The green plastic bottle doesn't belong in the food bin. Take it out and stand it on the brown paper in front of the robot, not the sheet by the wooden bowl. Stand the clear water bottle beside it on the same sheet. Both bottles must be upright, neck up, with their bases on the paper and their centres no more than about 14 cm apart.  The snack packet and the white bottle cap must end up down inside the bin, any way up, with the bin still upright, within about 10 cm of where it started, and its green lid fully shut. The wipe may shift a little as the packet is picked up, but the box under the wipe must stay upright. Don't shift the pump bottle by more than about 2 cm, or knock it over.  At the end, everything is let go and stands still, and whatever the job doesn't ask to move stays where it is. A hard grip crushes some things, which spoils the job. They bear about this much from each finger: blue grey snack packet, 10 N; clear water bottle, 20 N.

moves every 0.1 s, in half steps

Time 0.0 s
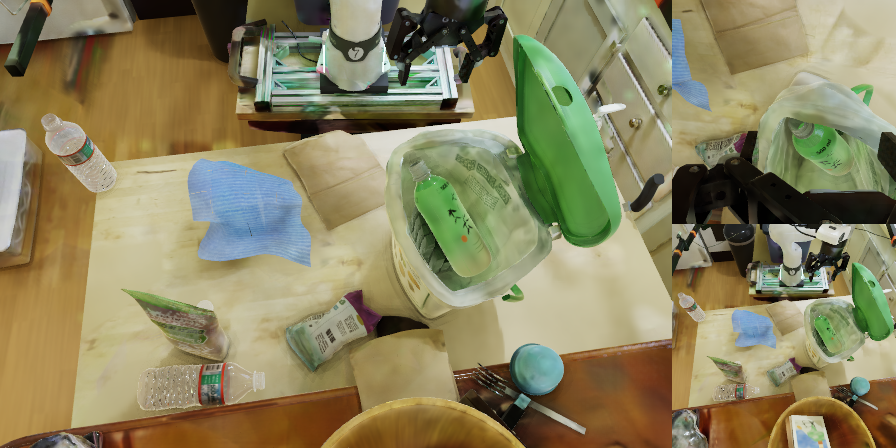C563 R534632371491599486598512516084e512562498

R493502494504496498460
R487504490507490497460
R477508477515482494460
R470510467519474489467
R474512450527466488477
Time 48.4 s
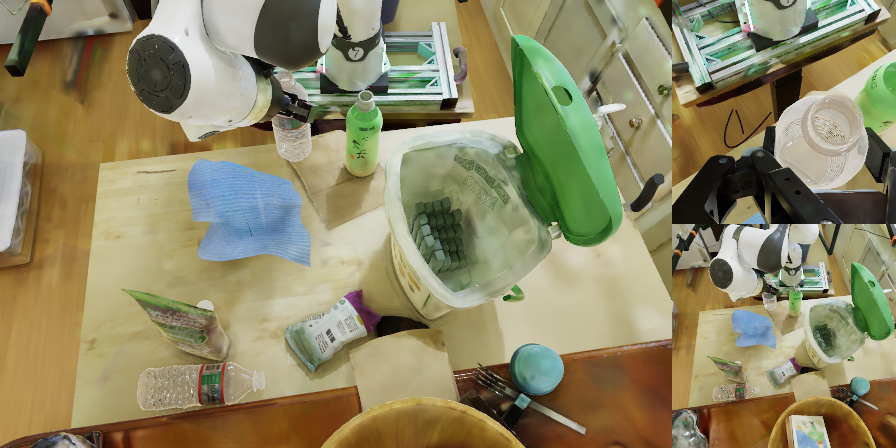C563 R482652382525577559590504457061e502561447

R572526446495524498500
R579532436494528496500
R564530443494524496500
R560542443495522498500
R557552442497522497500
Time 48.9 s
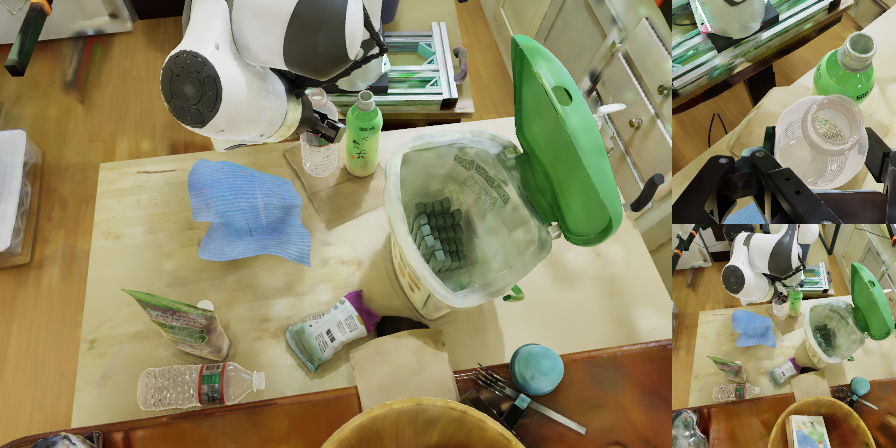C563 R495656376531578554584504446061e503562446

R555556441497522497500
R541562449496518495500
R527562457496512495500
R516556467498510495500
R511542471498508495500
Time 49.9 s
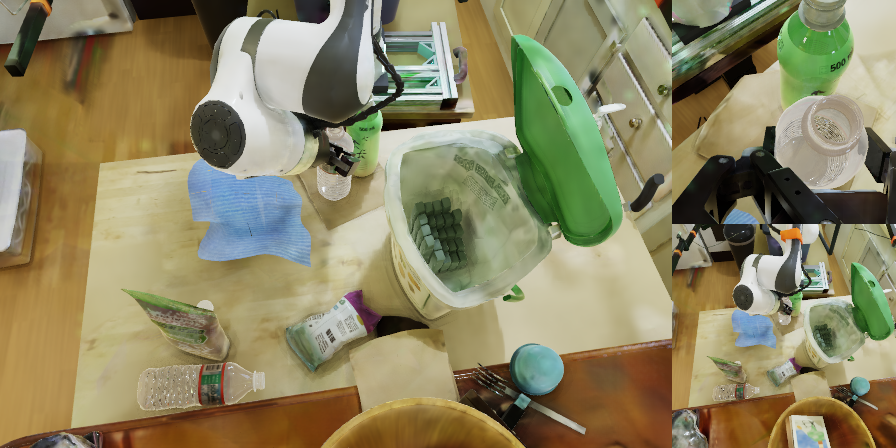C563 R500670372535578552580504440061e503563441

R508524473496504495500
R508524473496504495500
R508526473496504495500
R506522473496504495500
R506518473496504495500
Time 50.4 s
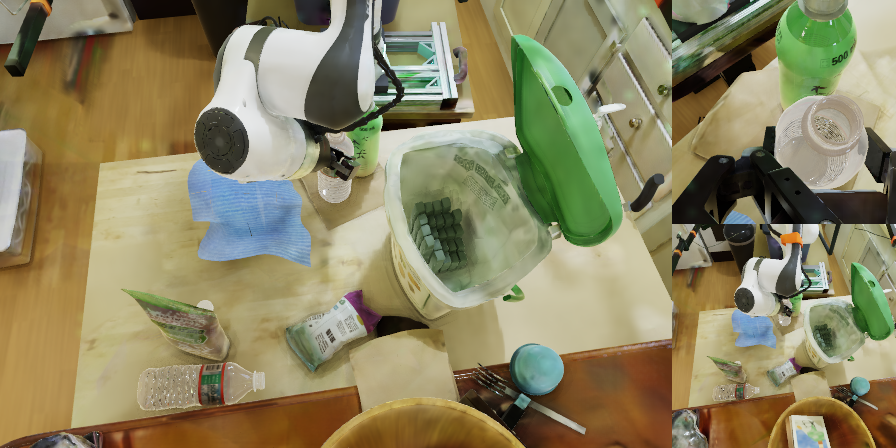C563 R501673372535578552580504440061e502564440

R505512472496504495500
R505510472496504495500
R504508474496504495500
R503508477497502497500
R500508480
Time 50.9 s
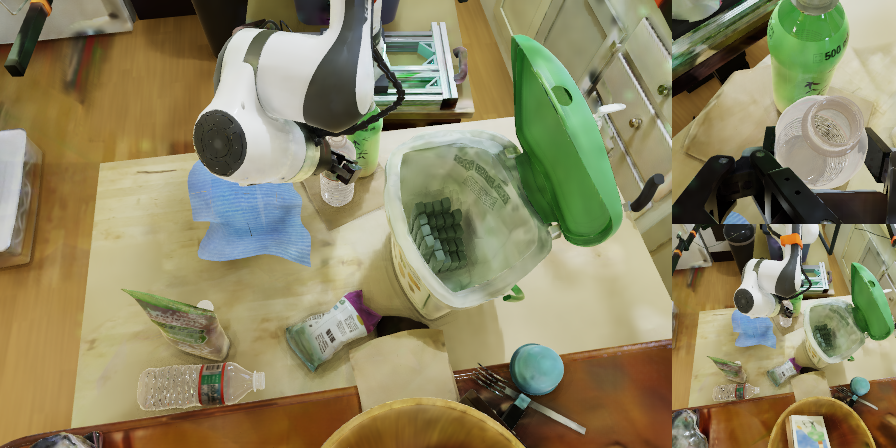C563 R501673371536578550579503439061e502564439

R498506486
R498506490
R498506495
R498504496
R498504496
R498504496
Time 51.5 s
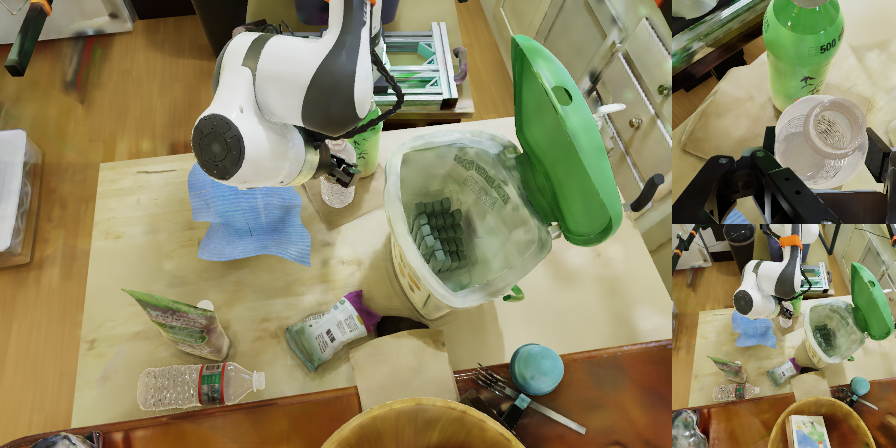C563 R501674369537579550579502439061e502565438

R498504496499500498519
R497504499499500498519
R498504501499500498516
R496498506502498499507
R496492506
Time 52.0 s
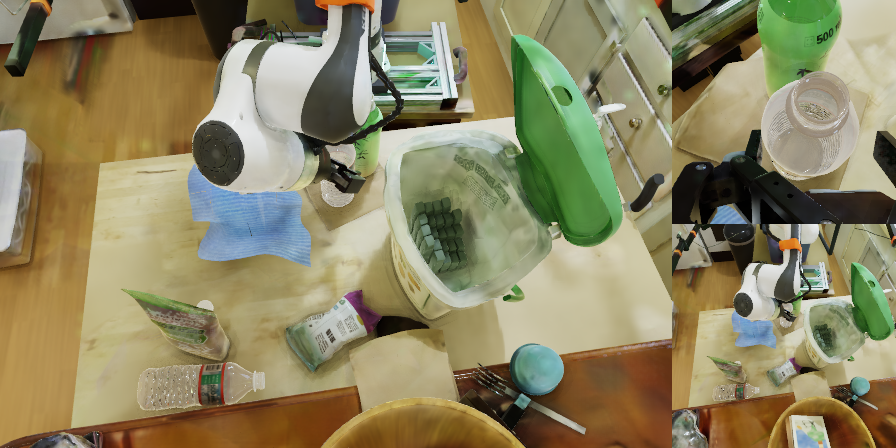C563 R502676368537579549579502438080e502565437

R496488506
R496488506
R497490508
R498490510
R500490509
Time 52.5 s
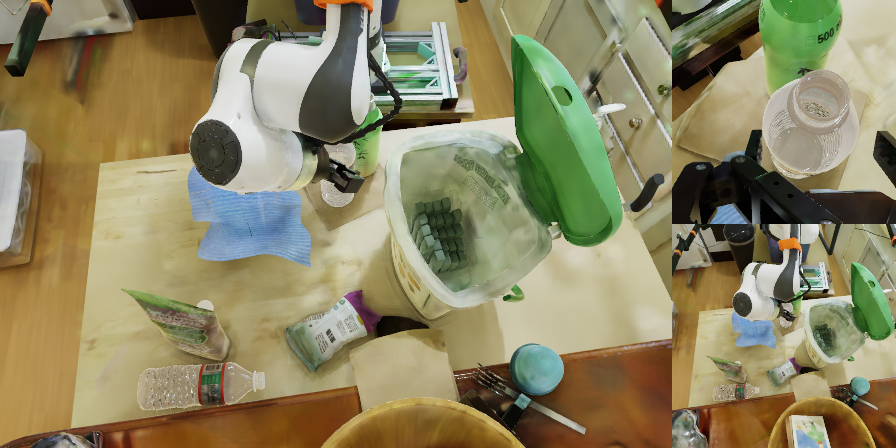C563 R501675368537578549579501438080e502565437

R499492507
R498494505
R498496505
R497500503
R497502503
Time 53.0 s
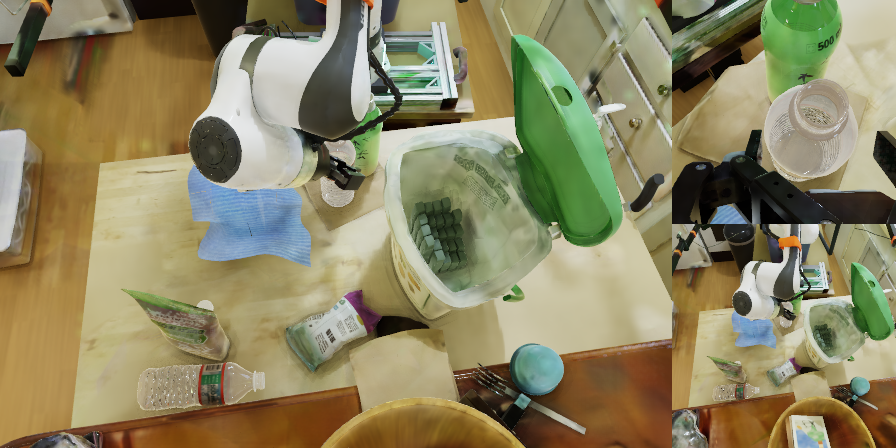C563 R501674369538578550579501439080e502565437

R497502503
R497504503
R499502503
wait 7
R497486497
R494468492
R488440483
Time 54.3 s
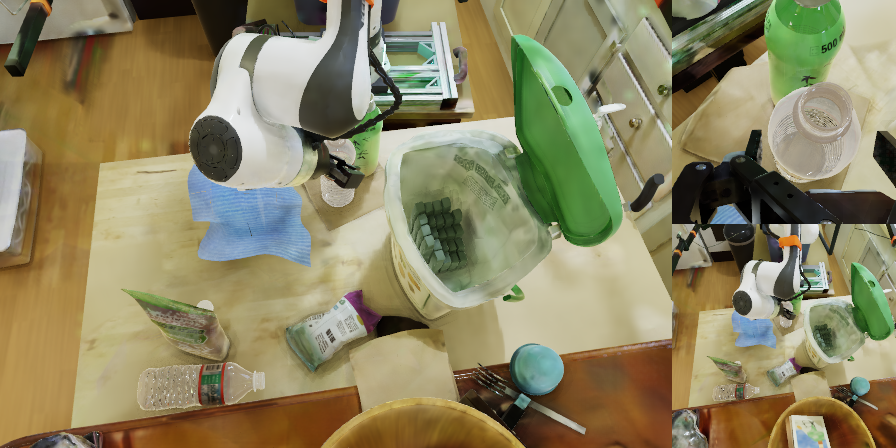C563 R501673369537578550579502439080e502565438

R482416473
R470412461495502502500
R461418452492502506500
R446450438486500513500
R436478430481498517500
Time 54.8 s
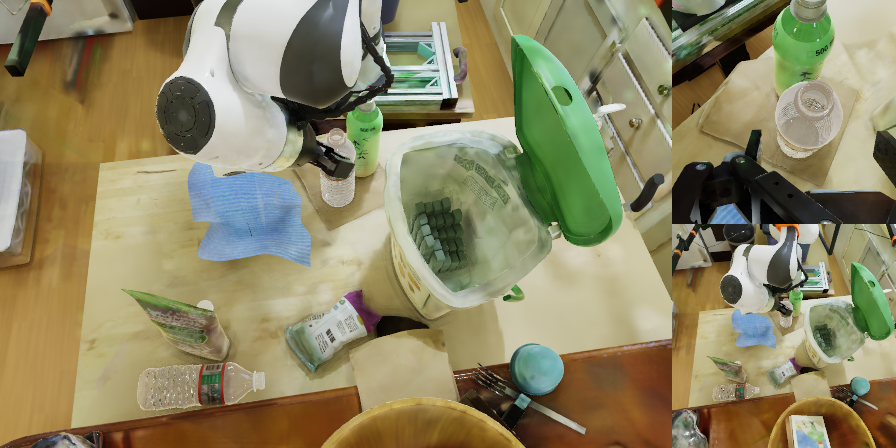C563 R495660363534582546580501440080e502564440

R446496437484498514500
R441516430480498515500
R435528424476496515500
R428538416472494517500
R424542413472492517464
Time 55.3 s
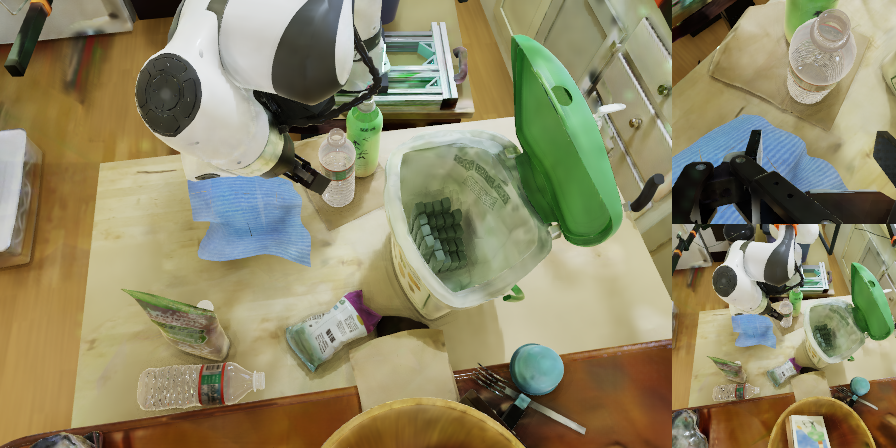C563 R484661354524590535580502441078e501564439

R424544411471492517464
R424544413471492517467
R424546413471492517477
R426548417471492517487
R427550419471492517500
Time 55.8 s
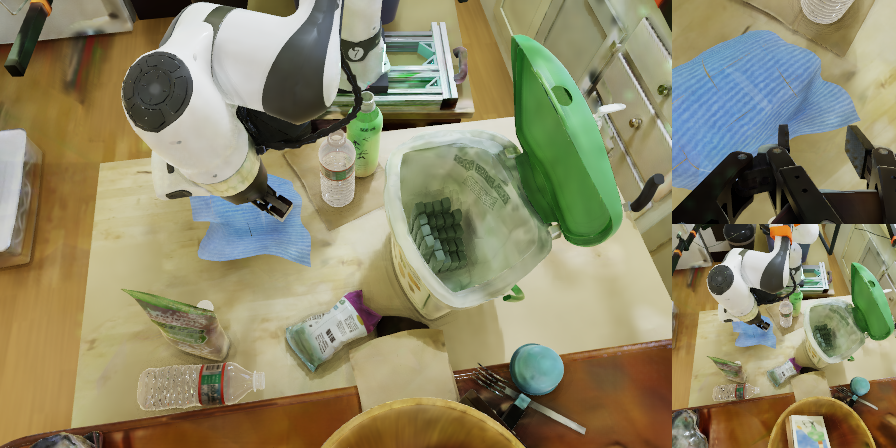C563 R471667341512597519582501443043e500566437

R428552421471490517500
R427552423471490517500
R427552423471490517500
R427554425471492517500
R427556425470492516500
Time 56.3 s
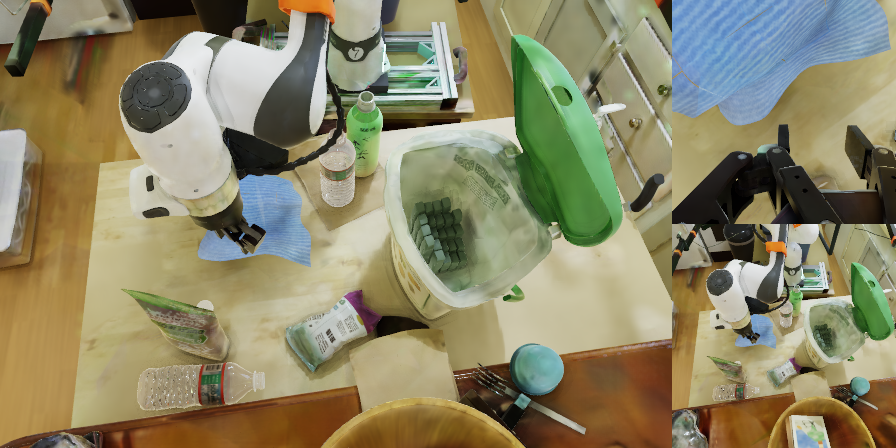C563 R459675328500600502584501446043e498568433

R427556425470492516500
R447544445477492512500
R448546447479492512500
R449548444479492512500
R448550442479494512500
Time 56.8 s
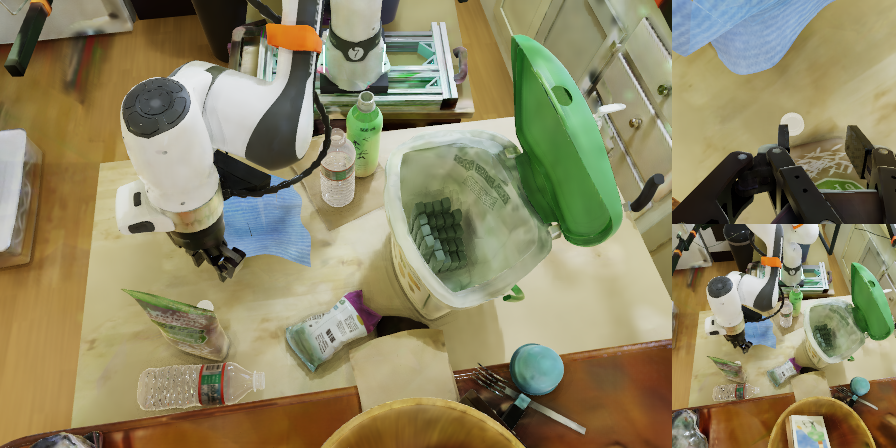C563 R449682319493599488586500449043e495570429

R455546452483494510500
R464546459486496508500
R471544465488496508500
R477540469490496507500
R479536472492496506500
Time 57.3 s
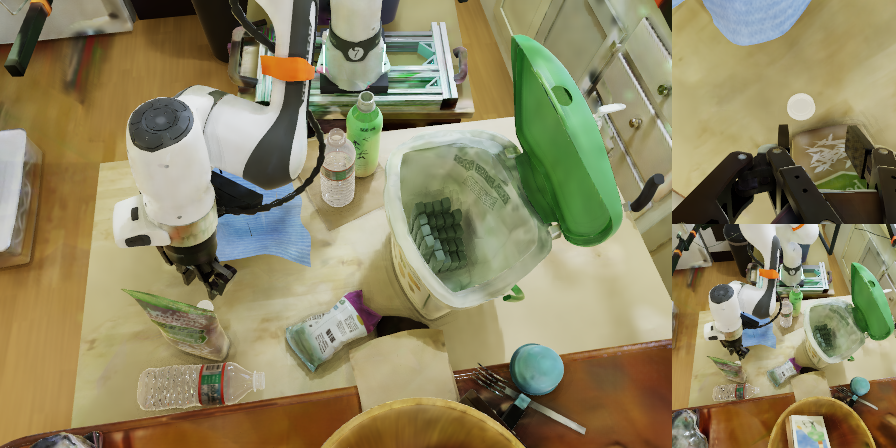C563 R444688314490598481587500450043e493574425

R481532476493496503500
R482526479495496502500
R483526481495498502500
R485526480495498502500
R488528479495498502500
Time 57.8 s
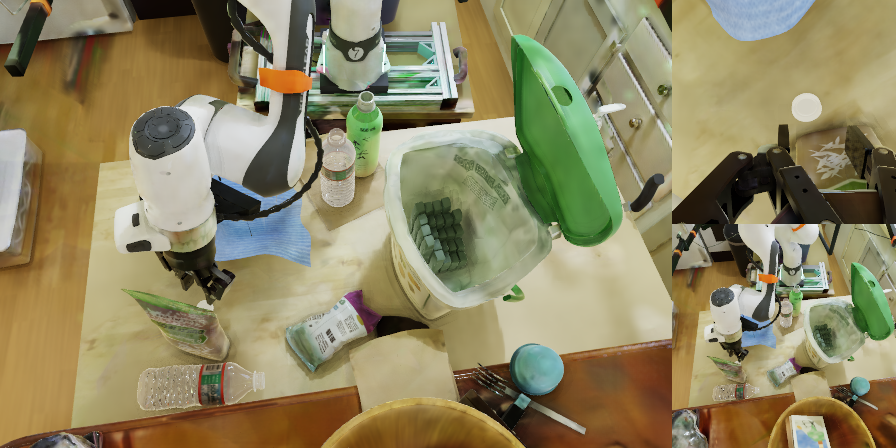C563 R443692313489597480587500451043e493575423

R488526479
R489522481
R490516483
R490512483
R490510483
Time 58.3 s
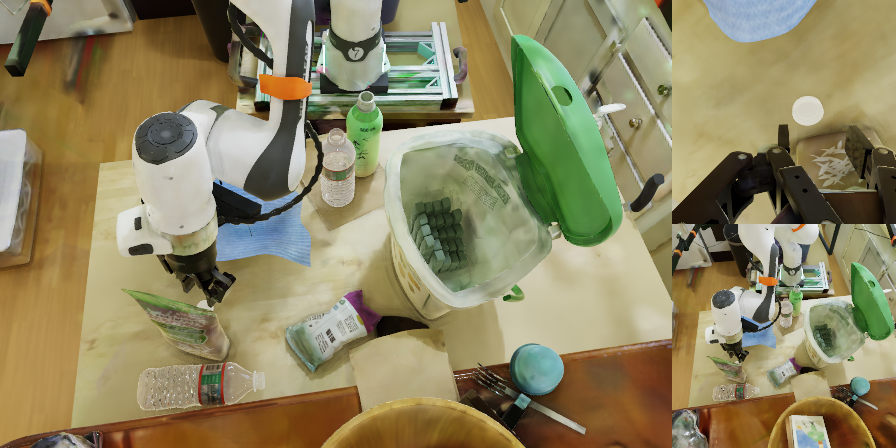C563 R443694313488597479587500451043e492576422

R490510483
R491510484
R494508487
R497504488
R500500491
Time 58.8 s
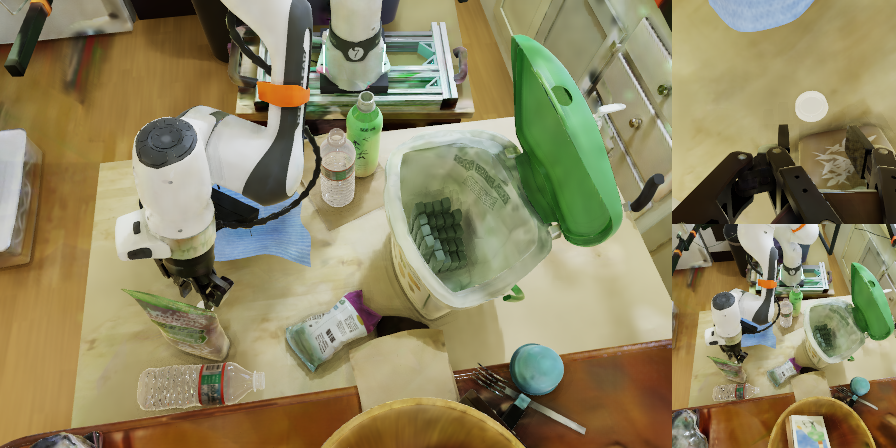C563 R441695311487597478588500452043e492577421

R502496495
R504496498
R504498500
R505500502
R505500502
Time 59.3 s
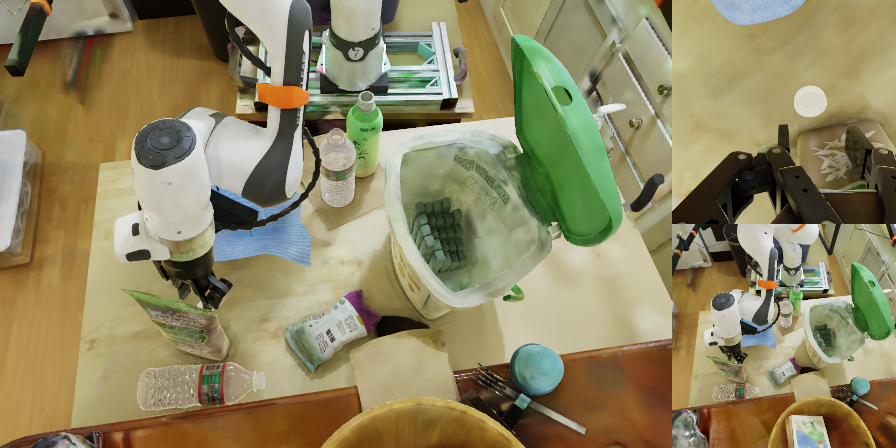C563 R441695310487597477588500452043e491577420

R503500503
R502500504
R502500504
R502500504
R502500504
R502500504
R502500504
R502500504
R502500504
R502500504
R502500504
R500512504
R501526506
R500538504
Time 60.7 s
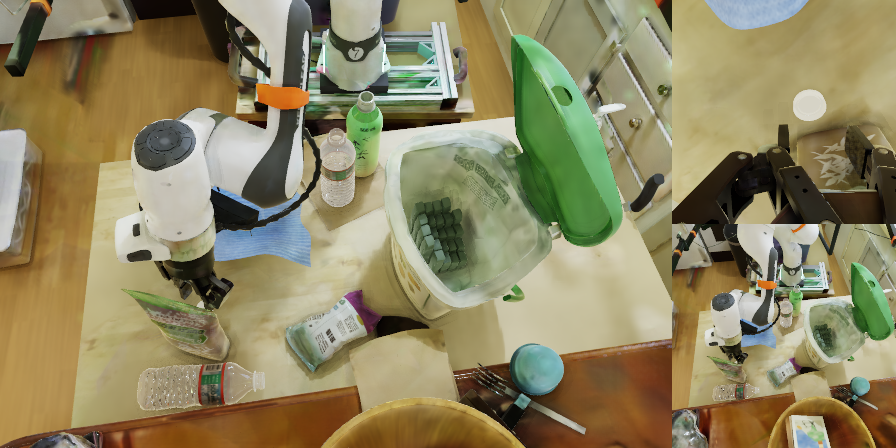C563 R442696311488597478588500452043e491578420

R498544501
R498538496
R496532491
R495526489
R494522487
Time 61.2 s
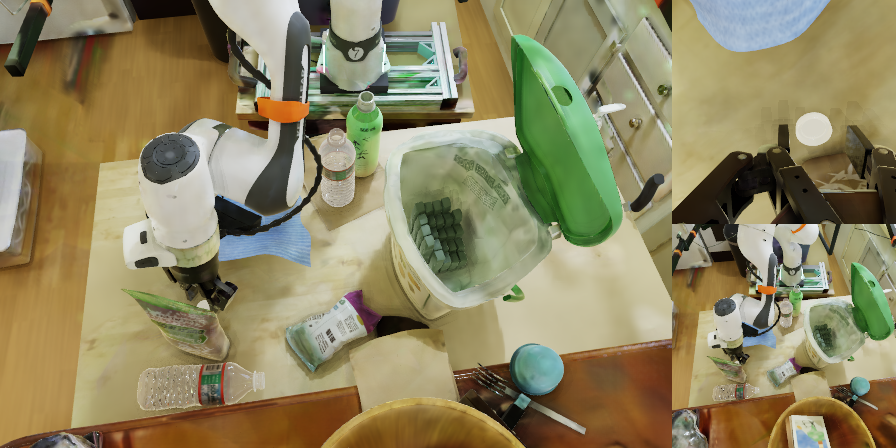C563 R442702312489597480588500452043e490580418

R494516487
R494516485
R494518485
R494516485
R492512486
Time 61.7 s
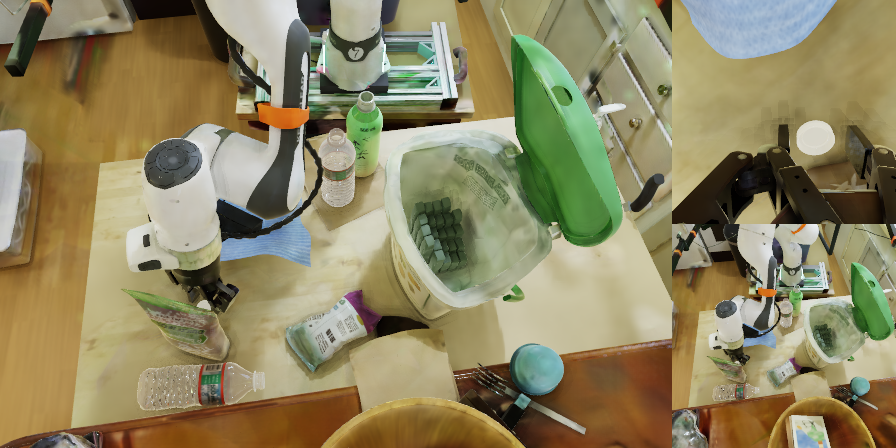C563 R442705312489597480588500452043e490581417

R492508486
R494504485
R494502485
R494502485
R494502487
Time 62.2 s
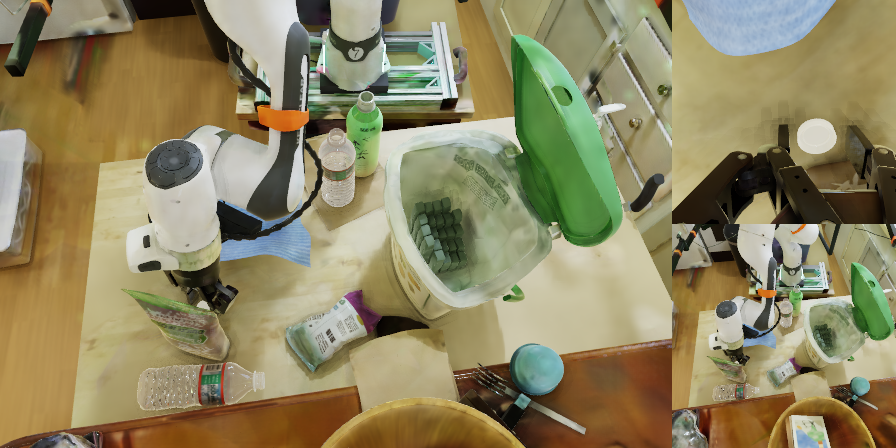C563 R442705311488597478588500452043e490581416

R496504491
R498502495
R498500496
hold
hold
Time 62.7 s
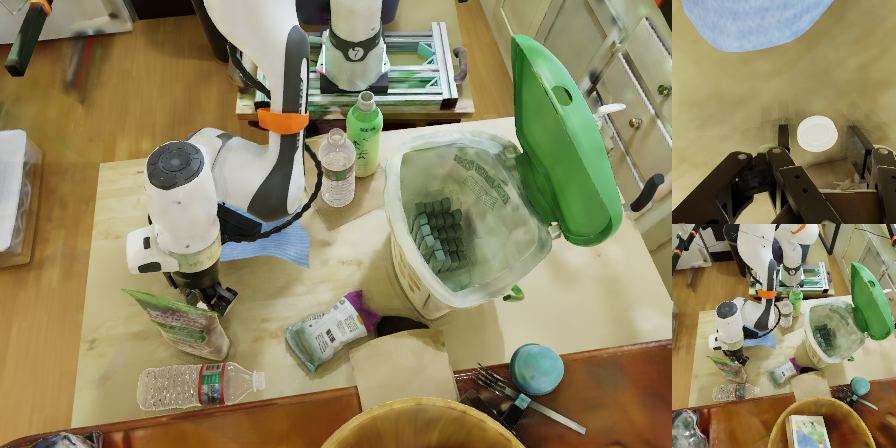C563 R441706311488597477588500452043e490582416

hold
hold
hold
hold
hold
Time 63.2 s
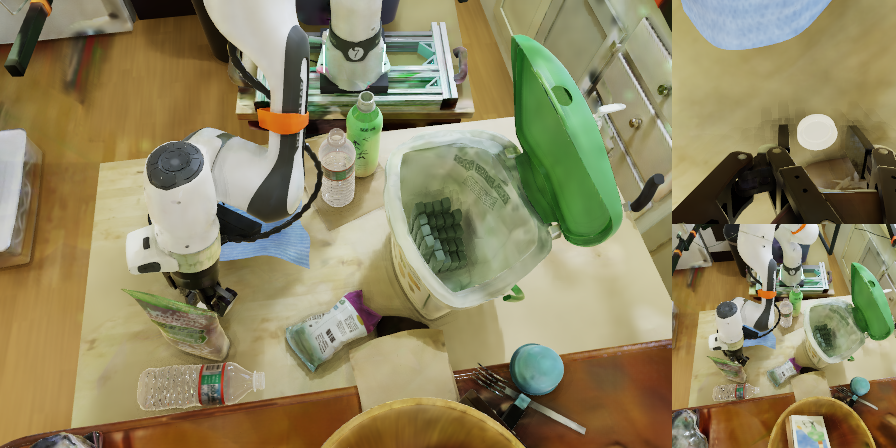C563 R441706310488597477588500452043e490582416

hold
hold
R500500500500500500460
R500500500500500500460
R500500500500500500460
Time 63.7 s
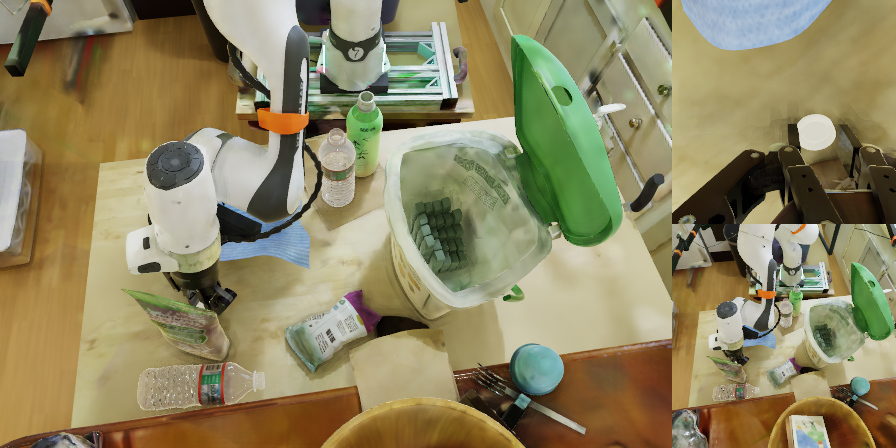C563 R441706310488597477588500452029e490582416

R500500500500500500470
R500500500500500500471
R500500500500500500471
R500500500500500500471
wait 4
R501484502
R502468505
R503444507
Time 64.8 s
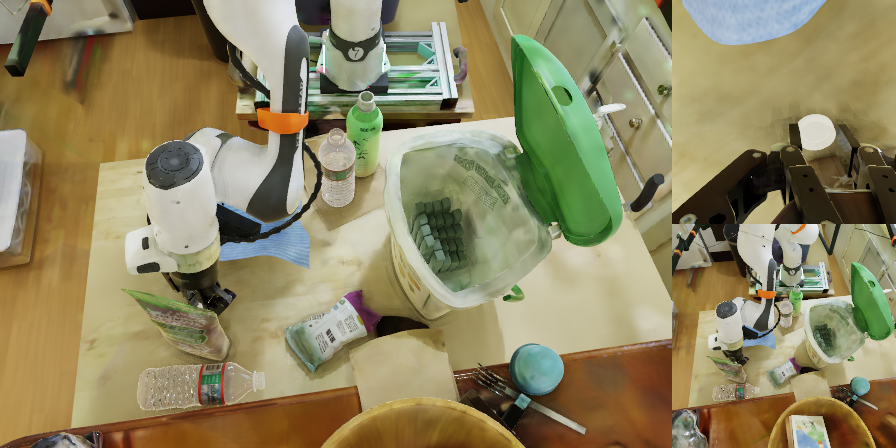C563 R441705310488596477588500452028e490582416

R506424515
R508424518
R510430522
R511452524
R509472525
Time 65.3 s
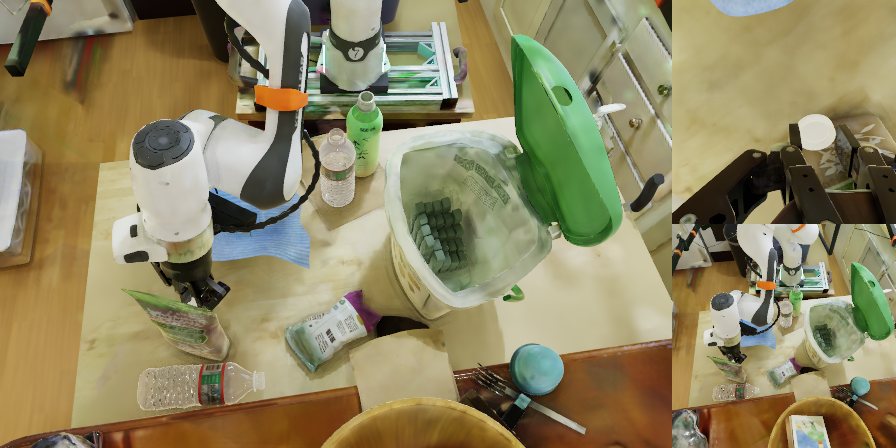C563 R441695309488596475588499452028e491578420

R509488525
R509494525
R509494525
R508494523
R507492521
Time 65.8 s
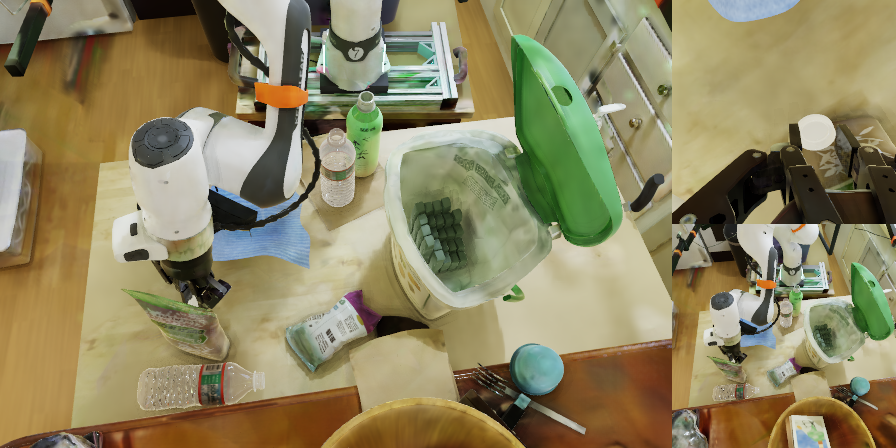C563 R441694310488596477588499452028e491577421

R505490517
R503492512
R501496508
hold
hold
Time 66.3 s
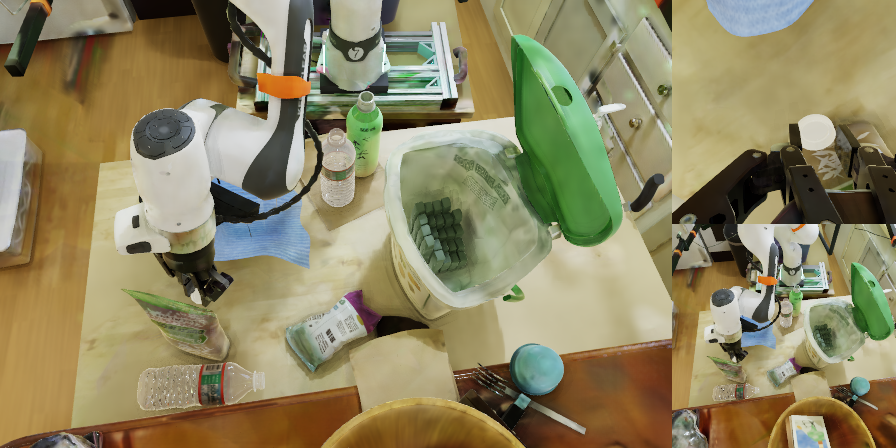C563 R442693312489597477588499452028e492576422

R497502497
R496502495
R496502495
R496502495
R498502495
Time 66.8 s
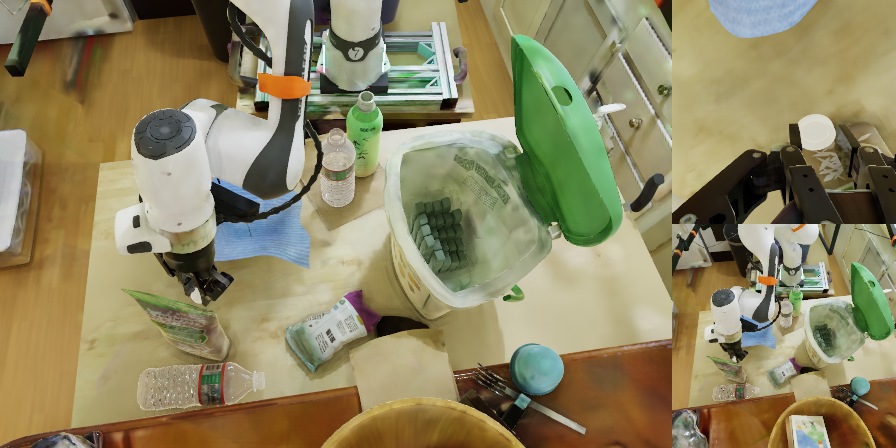C563 R442693313488597478588500452028e492576423

R498502495
R498502495
R498502495
R498502495
R498502495
R498502495
R498502495
R498502495
R503484497500498500490
R509466500
R532440508499486498490
R556420519501476497490
R588406531500460496490
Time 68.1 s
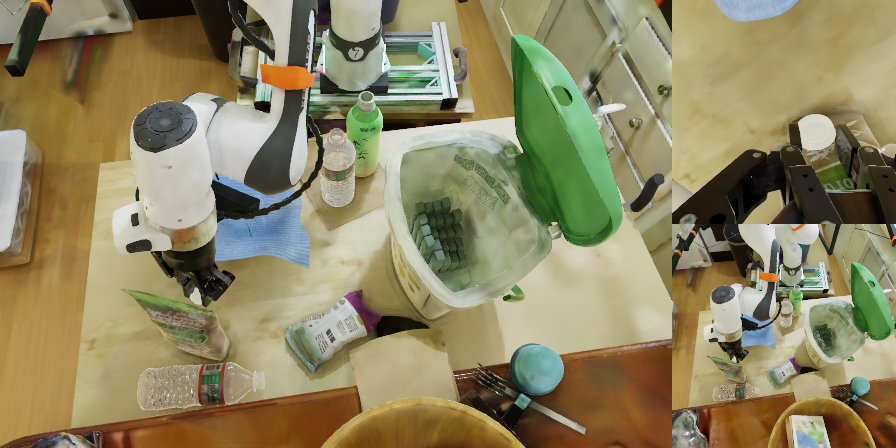C563 R445687310488596476591500457028e493574425

R610402541499452494490
R623410550501446493490
R628418557500444491490
R620430558500446491490
R612438555500448491490
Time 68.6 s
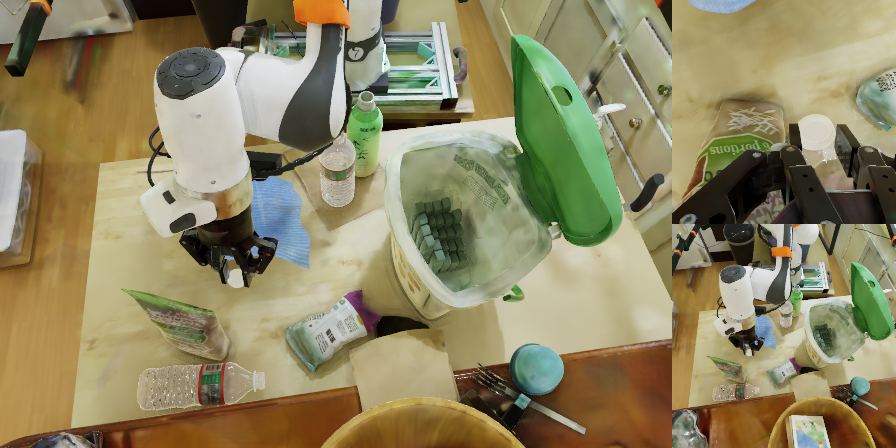C563 R464672313498596473599499488028e499566436

R591452552501458493490
R587456549501458493490
R588456546501458493490
R580462541500462491490
R586458541500460491490
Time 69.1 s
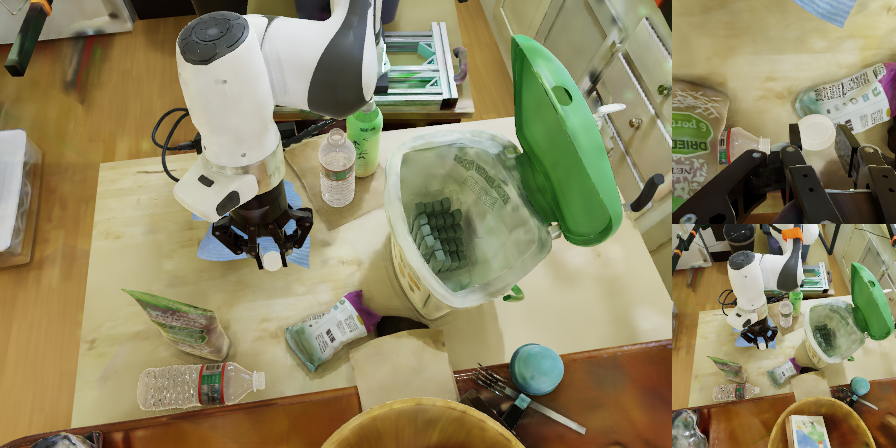C563 R478664317506597475599497512028e503563443

R590456541500456491490
R582462538499462494490
R590460539499460494490
R594460539500456491490
R582466538500462491490
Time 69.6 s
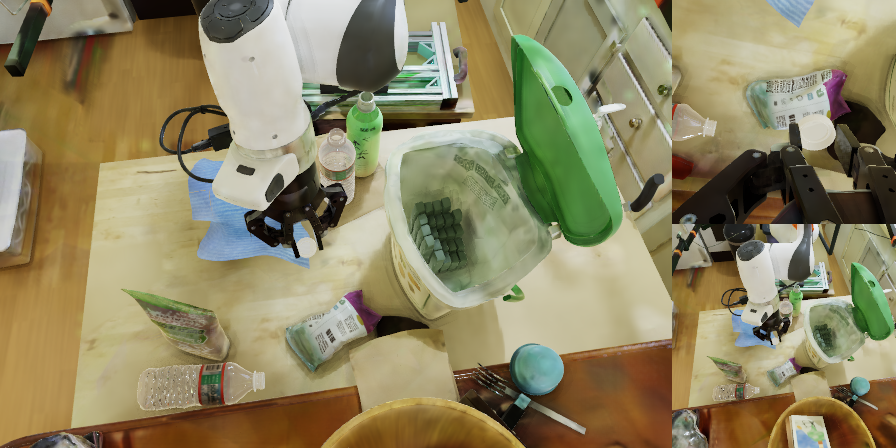C563 R492658320514597478594495535028e505561447

R586464536500460491490
R591462536500456491490
R580466532501462493490
R587464529500458491490
R593462527500456491490
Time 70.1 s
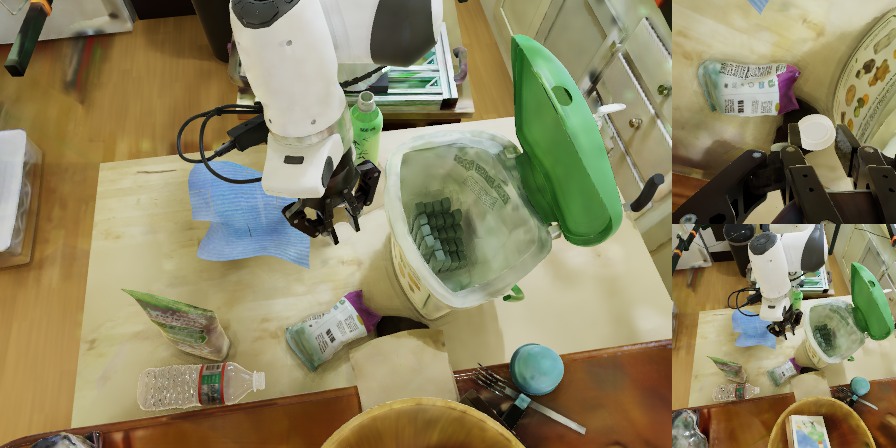C563 R505653324520597483583493556028e508560450

R578468522500462491490
R584468522500458491490
R591470523500454491490
R575476521500462491490
R581480521500460491490
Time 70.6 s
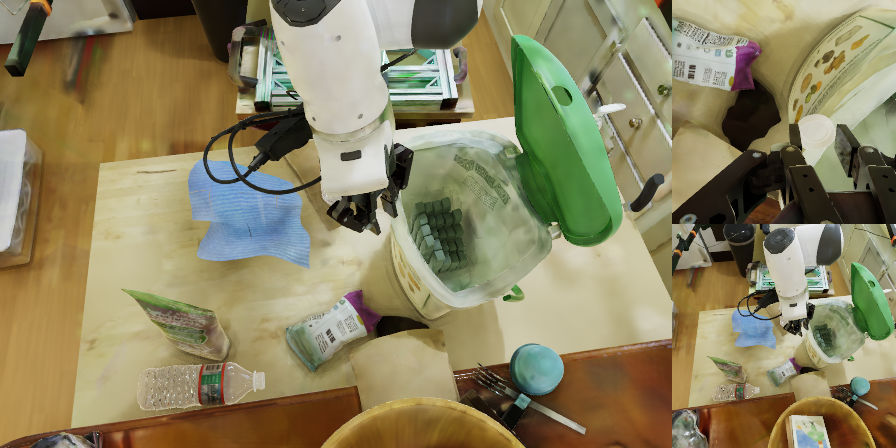C563 R518650326524596489567491573028e509560450

R587486523502454490490
R598498524502448490490
R606510521504444489490
R604530517504444489490
R598546513506446489490
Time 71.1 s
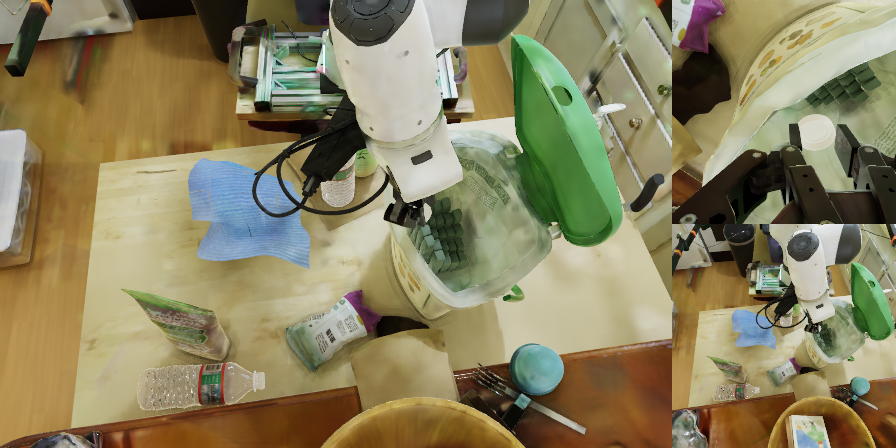C563 R533651330527596499543489590028e511561448

R574542509504458489490
R562554506505470491490
R553562505503478492490
R550568504501482493490
R547576503499486494490
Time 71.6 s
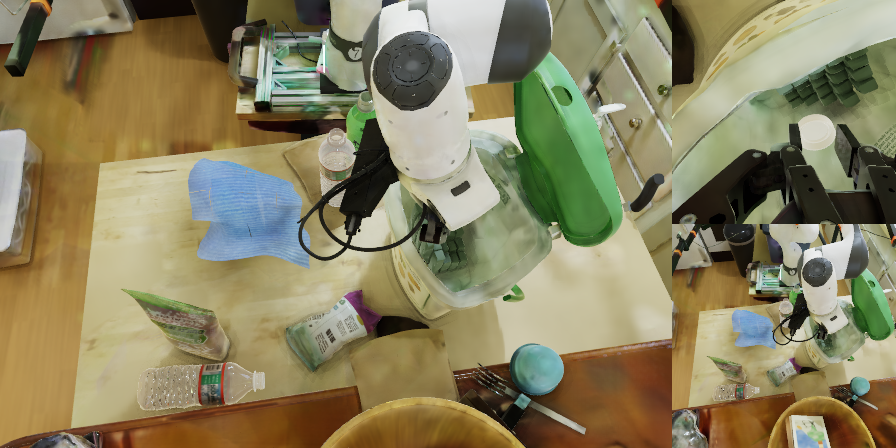C563 R543663332528596507528485595028e511563442

R541580504498490495490
R536576506496494495490
R527554508496496495490
R524544509496496495490
R521534508496498495490
